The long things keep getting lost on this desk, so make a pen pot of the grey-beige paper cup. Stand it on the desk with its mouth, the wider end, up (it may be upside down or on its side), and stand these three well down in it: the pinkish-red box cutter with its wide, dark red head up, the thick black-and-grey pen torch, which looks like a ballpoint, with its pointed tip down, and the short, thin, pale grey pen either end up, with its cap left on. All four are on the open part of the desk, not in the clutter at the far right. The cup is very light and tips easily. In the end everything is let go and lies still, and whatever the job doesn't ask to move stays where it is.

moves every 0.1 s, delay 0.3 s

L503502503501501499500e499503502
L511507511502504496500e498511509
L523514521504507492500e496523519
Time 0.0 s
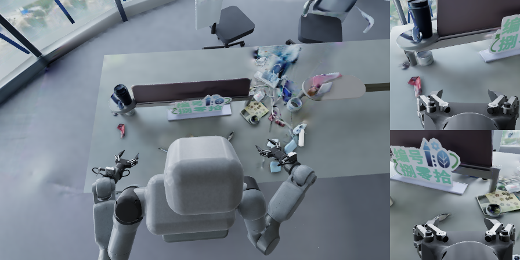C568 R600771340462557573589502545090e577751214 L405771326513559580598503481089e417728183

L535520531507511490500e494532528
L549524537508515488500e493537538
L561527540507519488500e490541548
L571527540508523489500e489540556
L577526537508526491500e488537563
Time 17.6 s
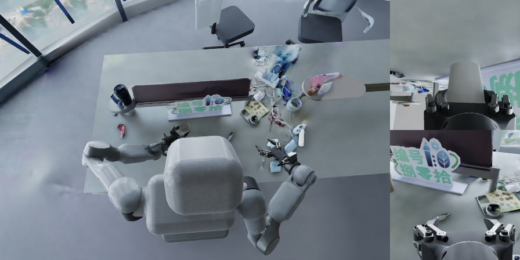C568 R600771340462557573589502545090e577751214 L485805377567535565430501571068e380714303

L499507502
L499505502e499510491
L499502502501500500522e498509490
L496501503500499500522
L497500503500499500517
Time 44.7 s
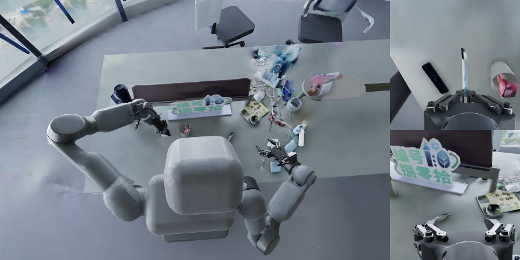C568 R600771340462557573589502545090e577751214 L461773351537591482523510597008e382655308

L506501499499500498493e499504501
L521503498497498491493e497515503
L538504499495494482493e494529504
L548504504494490476493e491541503
L551501510493486472493e489551501
L547497520492481469493e488557496
L535496530492476469493e488559490
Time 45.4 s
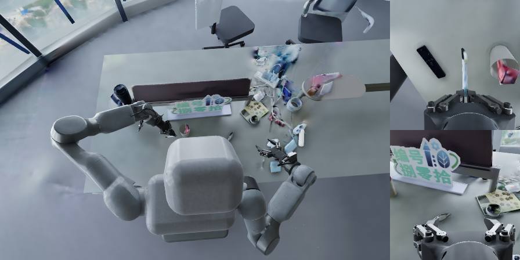C568 R600771340462557573589502545090e577751214 L473773350554582481519510598008e380663309

L517499539493473471493e488556484
L498502544494472475493e489552480
L481507545495472479493e490544477
L473510541496474484493e492535478
L472513530496480489493e495526482
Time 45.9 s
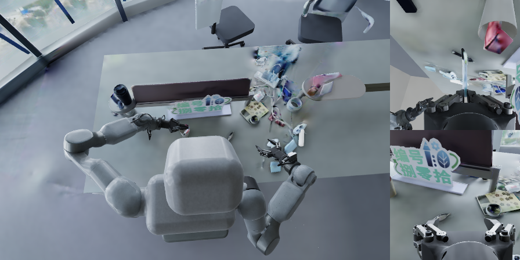C568 R600771340462557573589502545090e577751214 L490770365592539505487518597008e374690305

L480508518498488494493e497515489
L491504508499495498493e499506495
L498499503
hold
hold
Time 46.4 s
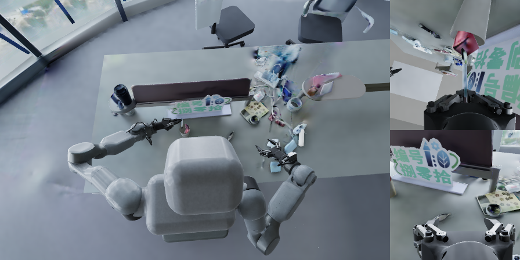C568 R600771340462557573589502545090e577751214 L479774380591519536459529587008e371704296

hold
L499513499501500500493
L499525497502500501493
L500533496
L499532498
L499529499e509523498
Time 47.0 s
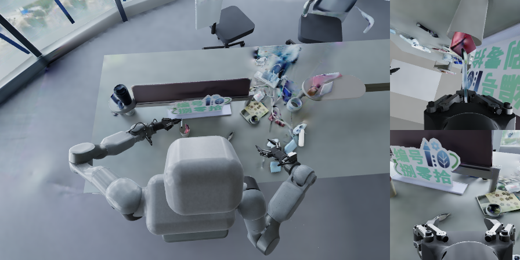C568 R600771340462557573589502545090e577751214 L479778380591518537459527587008e373707296

L498526500e508523496
L499520502
L500515502
L500511501
L499509501e503513495
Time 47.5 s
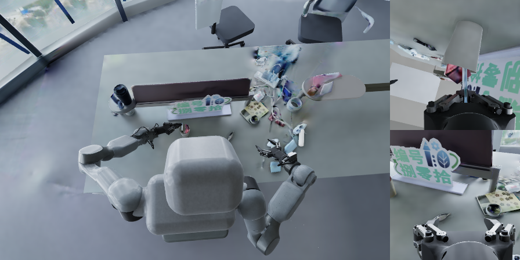C568 R600771340462557573589502545090e577751214 L479792379591519537459528587008e377716297

L500506501e502513493
L500504501
L500502500500500499514
L501501500500500500512
L500500501500500500509
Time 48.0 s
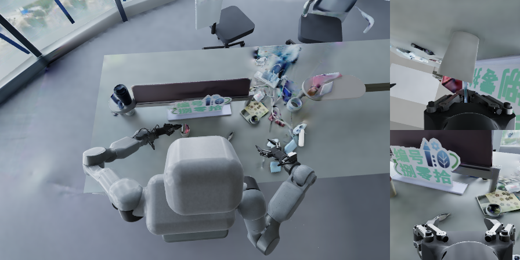C568 R600771340462557573589502545090e577751214 L479796380591519537459527587008e378720296

hold
hold
hold
hold
L491493497
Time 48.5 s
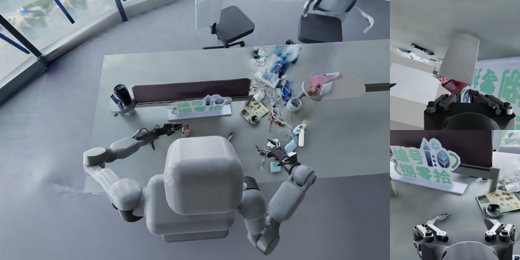C568 R600771340462557573589502545090e577751214 L479796379591519537459528587018e378720295

L482486493
L471478488
L469473484e474482472
L466469482e473480467
L465468481
L466467479
L466467480
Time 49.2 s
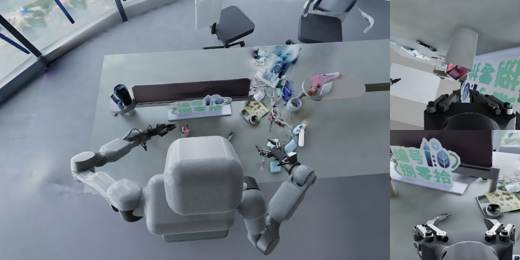C568 R600771340462557573589502545090e577751214 L466787375591519537459527587018e370713287

L481479488
L496493496
L505498497
L502499498
L501499499
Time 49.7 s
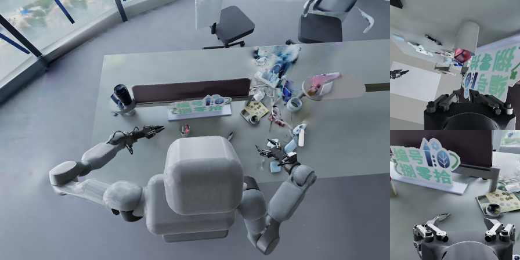C568 R600771340462557573589502545090e578751214 L451774366591519537459527587018e361703273

L501500499
hold
R501500500500500499500e502499500
R505501500498498496500e509495499
R509502500497496493500e520490497
R513502501495494489500e530483496
R517503502493493485500e539477497
R519502504493490482500e546470499
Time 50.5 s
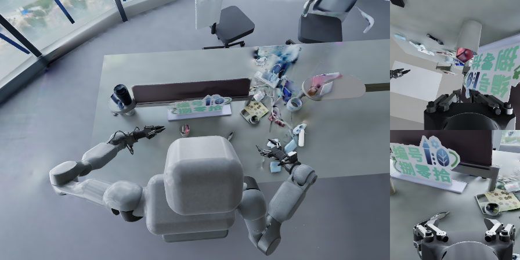C568 R602771340463560571589499546090e580749214 L452774366591519537459528587018e361703273

R519502506492487480500e552463502
R520502508490486478500e556457507
R518502511490483476500e558451514
R513502515490480475500e557445521
R508504518490479475500e555441530
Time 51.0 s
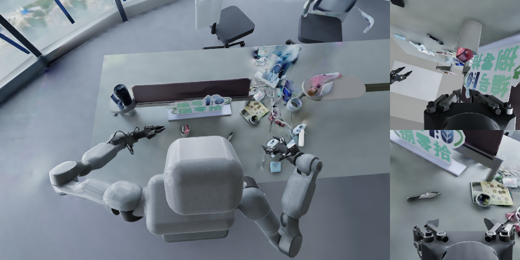C568 R612772343475578557575478562090e603733217 L452774366591519537459528587018e361703273

R501506522490476475500e551439540
R493509524489473476500e546439551
R484513525490472477500e538441560
R476518526490470479500e529445567
R466524522489469481500e520450574
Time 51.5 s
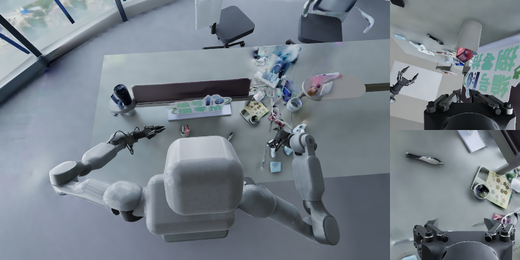C568 R616774352493591541538465585090e626710230 L452774366591519537459528587018e361703273

R460528520490469482500e511457578
R451533514491467485500e502465580
R446538508491467488500e493474579
R444540501491469490500e486482577
R443540495491471491500e480489574
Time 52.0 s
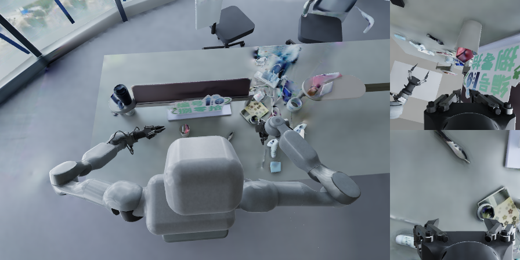C568 R599785364509596528472476593090e635685267 L452774366591519537459528587018e361703273

R442540489492472493500e476496568
R445538484492474496500e474500560
R450534480492478497500e474504550
R458529482494481497500e475506542
R464524483495484499500e479506533
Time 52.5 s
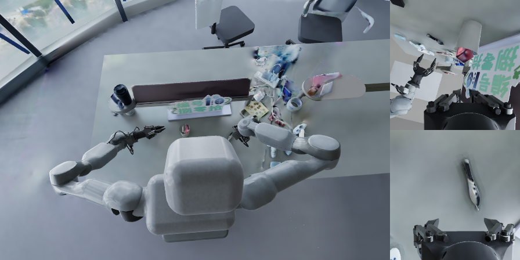C568 R571804361510597520429493570090e626679300 L452774366591519537459528587018e361703273

R474518485496489500500e484505523
R486511491498493499500e490503513
R495505496499497499500e495502506
R499502498
hold
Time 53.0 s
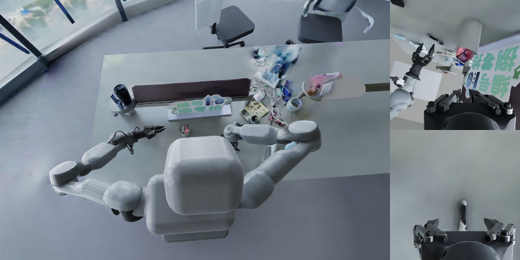C568 R557813354509598515415499552090e617680314 L452774366591519537459528587018e361703273

hold
hold
R500509500500505500460
R499517502500511501460
R498518502500507501464
R499515502500502500483
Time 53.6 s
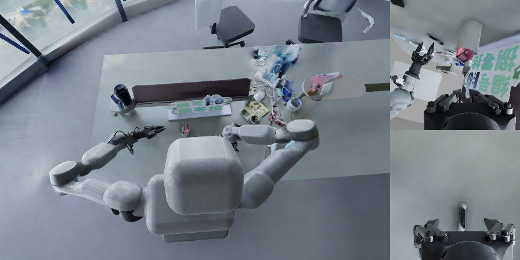C568 R556815353509598515415500552085e615681316 L452774366591519537459528587018e361703273

R499510501500500500494
R499508501
R499504501501500500463
R499501501501500500463
R499500500500500500475
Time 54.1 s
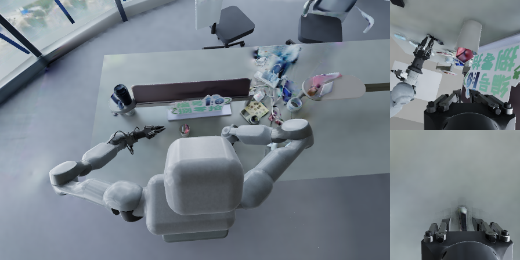C568 R556822353510599514419500559044e613685319 L452774366591519537459528587018e361703273

R499500500500500500490
R499500500500500500490
R499500500500500500490
R499486500
R499473500
R495456504498505506490
R493447506495510510490
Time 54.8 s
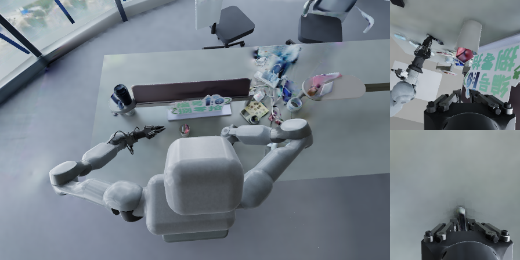C568 R556822353510598514419500559018e613685318 L452774366591519537459528587018e361703273

R492441513495512511490
R488440513496512511490
R484441515496512510490
R480443514495511510490
R477445517496510510490
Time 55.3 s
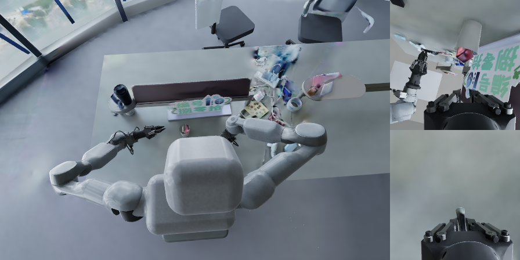C568 R552800352499600503428498569018e620678310 L452774366591519537459528587018e361703273

R475447517496510510490
R486468513499506505490
R496488509
R500499502
hold
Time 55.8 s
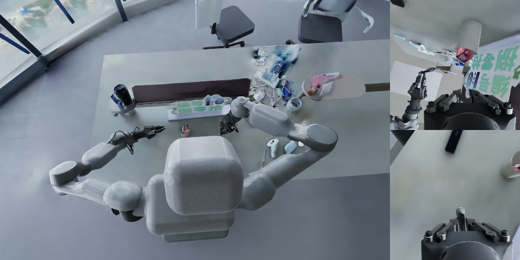C568 R541773357482598494443494582018e623673306 L452774366591519537459528587018e361703273

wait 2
R495499501500500502490e500501501
R478500502500502506490e498505504
R456501503499505513490e496510508
R438501503498508518490e495516511
R428498506497511522490e493522513
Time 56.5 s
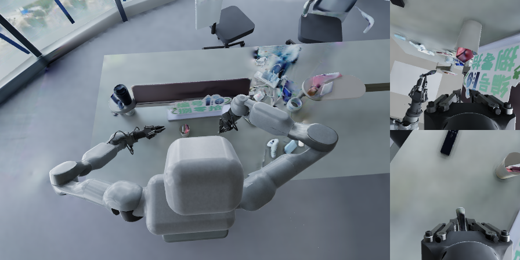C568 R539772358480598495444493582018e622673306 L452774366591519537459528587018e361703273

R420494508496514525490e492527514
R421491512494518525490e491532514
R426489515491521525490e489536512
R435489519490523524490e489539509
R448494522488525521490e489540506
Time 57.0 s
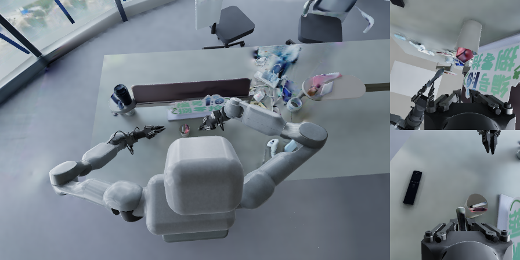C568 R503769362444583499468480593018e619682311 L452774366591519537459528587018e361703273

R461500522486525517490e490540502
R474505521486523514490e490539499
R483509518487521512490e492535496
R491513514488518508490e493529495
R496514508490513505490e494522496
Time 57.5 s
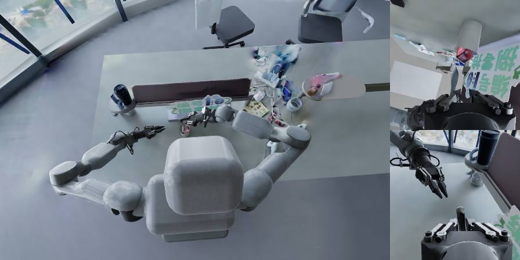C568 R474764374420557518521499598018e614701315 L452774366591519537459528587018e361703273

R498508505494508503490e496513497
R499504502497503501490e498506499
hold
hold
hold
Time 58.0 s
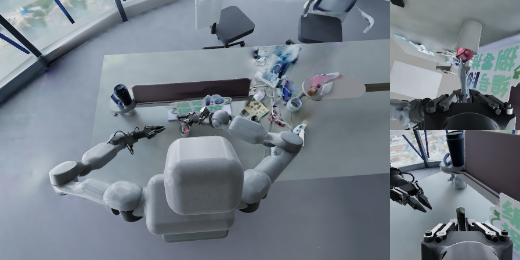C568 R472768379420554527540514590018e611711313 L452774366591519537459528587018e361703273

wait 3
R500512497498501500490
R501524494496501499490
R501532494496501499490
R500533496
R500532497
R500531497
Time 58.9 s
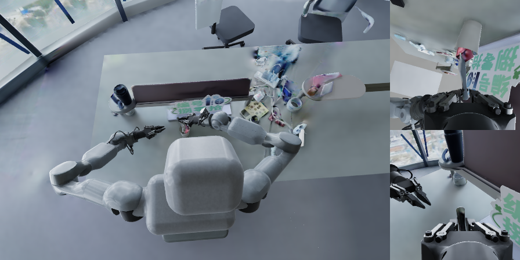C568 R472775378421555526542518589018e610714313 L452774366591519537459528587018e361703273

R500526498
R500524497
R500519498
R500516498
R500512499
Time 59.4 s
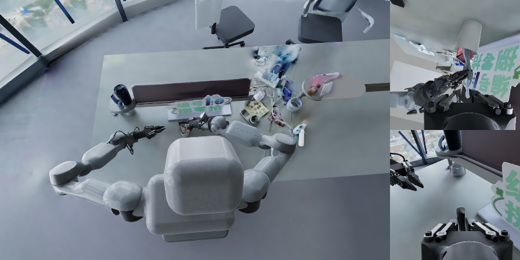C568 R472788378421555526542518589018e608718313 L452774366591519537459528587018e361703273

R500510499
R500507499
R500505499
R500503499501499500514
R500502498501499500512
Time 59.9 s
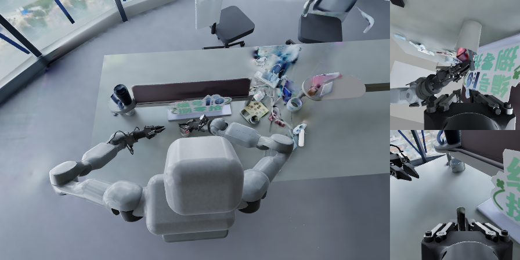C568 R472793378421556526542519589017e606720313 L452774366591519537459528587018e361703273

R501502498500500500509
R501502499
R500502499
hold
hold
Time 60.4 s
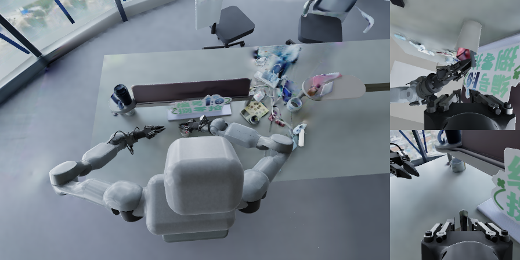C568 R472794377421555525541518589028e607720312 L452774366591519537459528587018e361703273

R507493498
R513484495
R521476493500500500540
R525470494501500500540
R532468492501500500540
R535467490501500500531
R538468490501501499519
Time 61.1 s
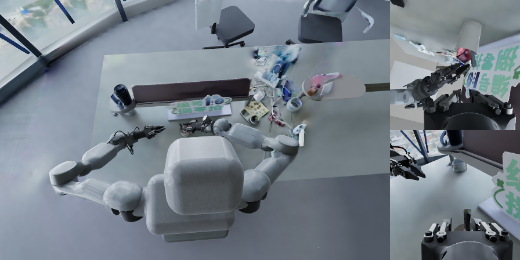C568 R479787374421555525541519589058e613715308 L452774366591519537459528587018e361703273

R538469489500501500509
R523481494
R511493501
R501497501
R499497501
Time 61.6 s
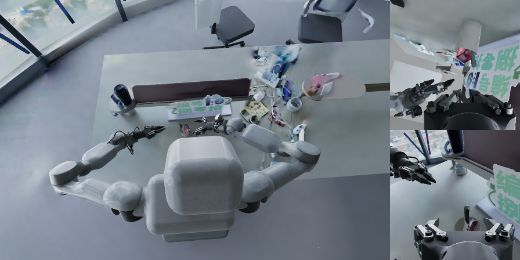C568 R493775369420555524541519589088e624705298 L452774366591519537459528587018e361703273

R499497501
R499497501
R500498501
hold
hold
hold
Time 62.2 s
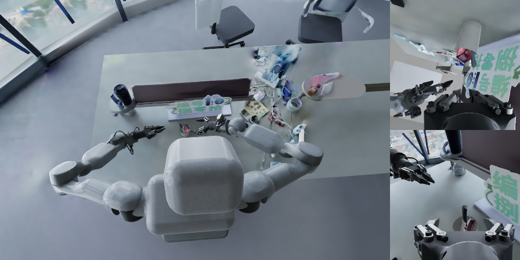C568 R495773369420555525541519589088e625703296 L452774366591519537459528587018e361703273

hold
hold
hold
hold
hold
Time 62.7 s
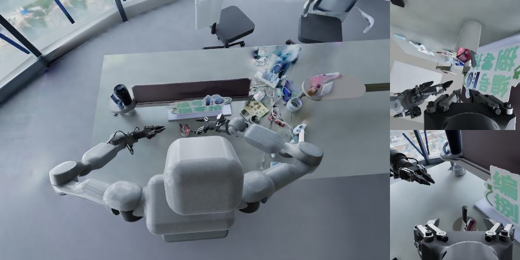C568 R495773369420555525541519589088e625703296 L452774366591519537459528587018e361703273

hold
hold
hold
hold
hold
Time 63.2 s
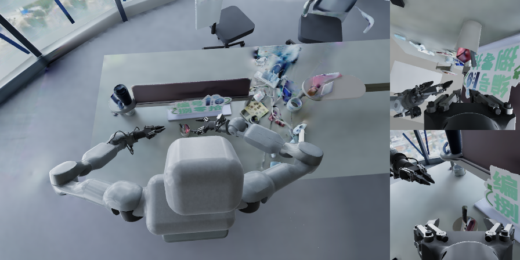C568 R495773369420555525541519589088e625703296 L452774366591519537459528587018e361703273

done
